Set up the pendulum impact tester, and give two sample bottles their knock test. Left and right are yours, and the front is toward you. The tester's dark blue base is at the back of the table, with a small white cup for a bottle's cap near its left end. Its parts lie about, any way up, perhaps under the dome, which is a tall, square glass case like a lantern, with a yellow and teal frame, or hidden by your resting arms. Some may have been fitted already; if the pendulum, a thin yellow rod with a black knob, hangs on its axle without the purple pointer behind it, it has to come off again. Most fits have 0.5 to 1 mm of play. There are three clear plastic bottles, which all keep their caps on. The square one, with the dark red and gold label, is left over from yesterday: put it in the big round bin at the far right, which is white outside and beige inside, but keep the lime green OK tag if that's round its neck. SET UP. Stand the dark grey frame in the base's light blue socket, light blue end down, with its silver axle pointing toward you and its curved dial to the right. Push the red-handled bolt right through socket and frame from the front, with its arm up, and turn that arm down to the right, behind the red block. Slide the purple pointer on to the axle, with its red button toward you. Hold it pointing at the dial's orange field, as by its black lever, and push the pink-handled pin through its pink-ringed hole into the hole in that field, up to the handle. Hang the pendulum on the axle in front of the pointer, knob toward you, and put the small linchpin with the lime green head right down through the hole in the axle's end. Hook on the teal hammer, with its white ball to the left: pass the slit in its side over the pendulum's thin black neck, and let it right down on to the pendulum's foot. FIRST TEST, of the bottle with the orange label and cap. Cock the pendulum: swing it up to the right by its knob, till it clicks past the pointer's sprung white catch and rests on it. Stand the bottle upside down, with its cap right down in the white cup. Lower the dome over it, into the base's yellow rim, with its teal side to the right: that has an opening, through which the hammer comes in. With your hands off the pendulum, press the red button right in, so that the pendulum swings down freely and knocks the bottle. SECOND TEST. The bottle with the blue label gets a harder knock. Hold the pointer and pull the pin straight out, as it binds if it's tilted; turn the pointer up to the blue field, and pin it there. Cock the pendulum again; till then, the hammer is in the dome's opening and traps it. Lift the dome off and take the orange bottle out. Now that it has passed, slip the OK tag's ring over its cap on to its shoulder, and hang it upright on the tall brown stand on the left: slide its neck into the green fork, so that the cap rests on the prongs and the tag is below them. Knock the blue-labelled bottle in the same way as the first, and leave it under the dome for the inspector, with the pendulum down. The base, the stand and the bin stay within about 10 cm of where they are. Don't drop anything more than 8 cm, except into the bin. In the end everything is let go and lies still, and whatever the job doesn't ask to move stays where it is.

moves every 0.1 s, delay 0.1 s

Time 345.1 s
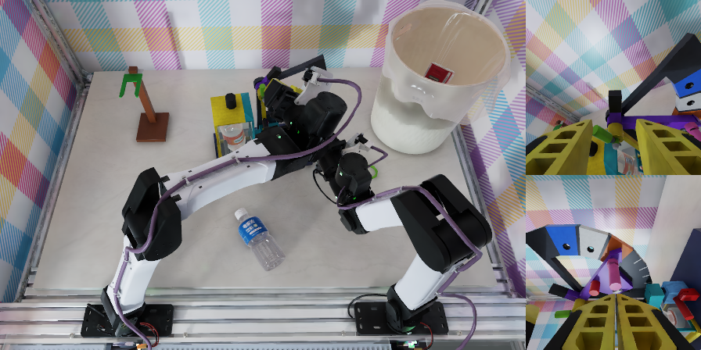C559 R526689397468501595497600498000 L509658403474515595582556514040

hold
R496498507500500500540 L498502508
R493497515500500500540 L496503516
R490496522500500500526 L495504521
R488498527500500500505 L495503524
R489508527497500499500 L492501525
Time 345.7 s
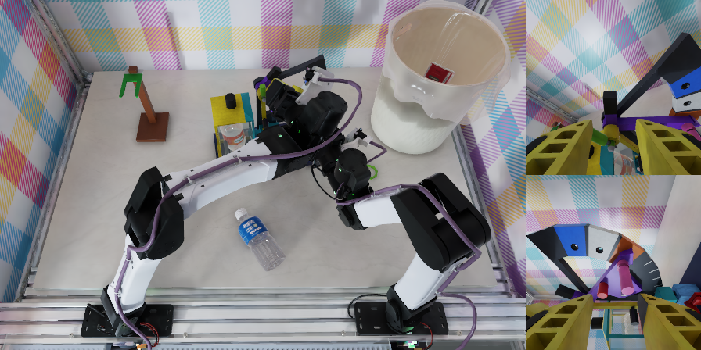C559 R524684401468496595495600503043 L510660405475516595582556512040

R491514524496500498500 L492498522
R493514518495500497500 L494496516
R492513519496500498500 L496496514
R491512522496500498500 L496496513
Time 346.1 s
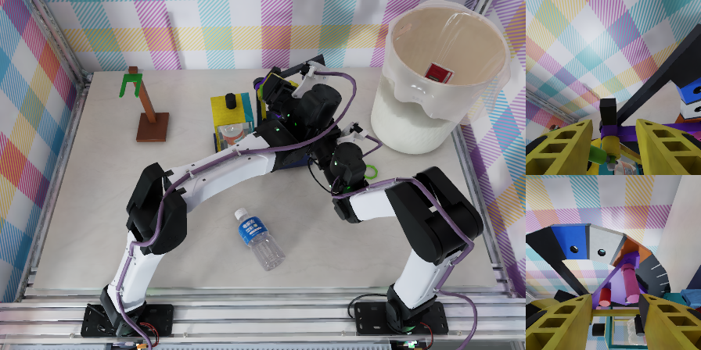C559 R523685403468496595495600503043 L508661409474517595582556512040

R490512525496500498500 L496497514
R489512525495499497500 L495497514
R489513521495498497500 L494497515
R489513518495497497500 L494497515
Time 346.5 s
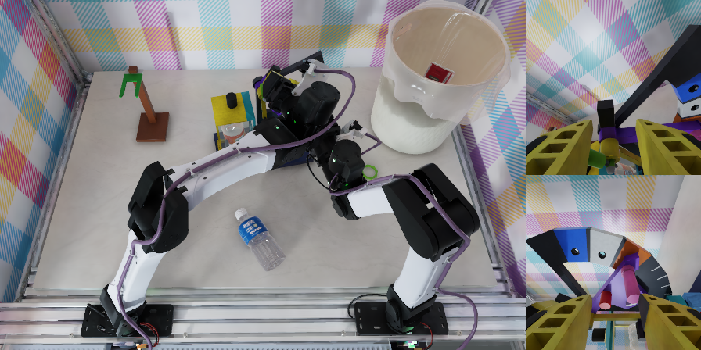C559 R523684405470495595494600503043 L508661411475517595582556512040

R489513516495497497500 L493497515
R489513516495497497500 L494496513
R489513516495497497500 L495496511
R489513516495497497500 L496495509
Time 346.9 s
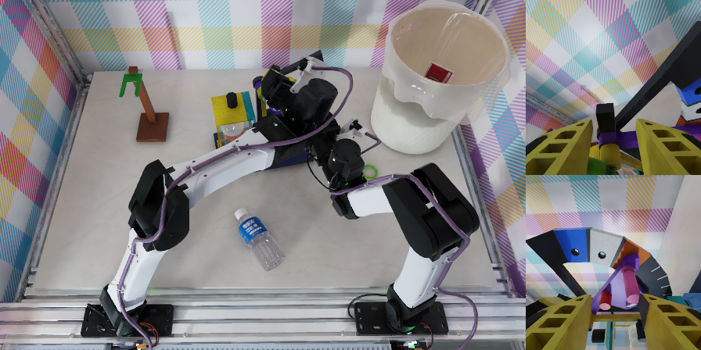C559 R523684405470495595494600503043 L507662413474517595582556512040

R489513516495497497500 L496496508
R489514516495497497500 L496496508
R489513516495497497500 L496496508
R489513516495497497500 L496497507
